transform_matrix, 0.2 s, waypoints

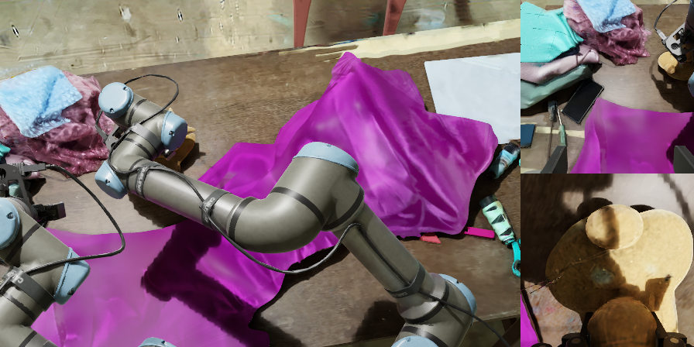R 687 109 72, 13 -22 -97, 86 51 0, 46. L 372 365 445, 50 3 -87, -1 -100 -3, 87. Camera -308 68 1720, 47 -10 -88, -20 -98 0
right matrix: -0.494 0.860 0.127 0.687 0.831 0.511 -0.220 0.109 -0.254 -0.003 -0.967 0.072; gripper: 0.046
left matrix: 0.868 -0.007 0.496 0.372 -0.023 -0.999 0.026 0.365 0.496 -0.034 -0.868 0.445; gripper: 0.087

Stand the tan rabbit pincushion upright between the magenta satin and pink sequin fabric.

right matrix: -0.484 0.866 0.125 0.686 0.837 0.500 -0.224 0.108 -0.257 -0.004 -0.966 0.069; gripper: 0.006
